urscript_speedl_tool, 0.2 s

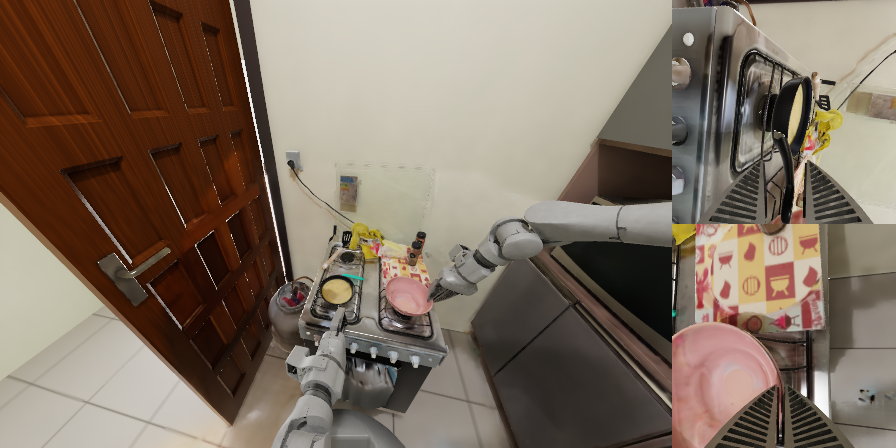R 334 579 434, -24 95 20, 94 28 -19, 4. L 21 581 364, 23 35 91, -6 -93 37, 39. Base. Camera 665, 0 53 85, 100 0 0

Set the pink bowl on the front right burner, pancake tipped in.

speedl(in_tool([0.000, 0.000, 0.000, 0.00, 0.00, 0.00]), a=5) # right
rq_move(255) # right
speedl(in_tool([-0.016, 0.001, 0.022, -0.01, 0.00, -0.01]), a=5) # left
rq_move(170) # left
set_base([0.000, 0.000, 0.00])
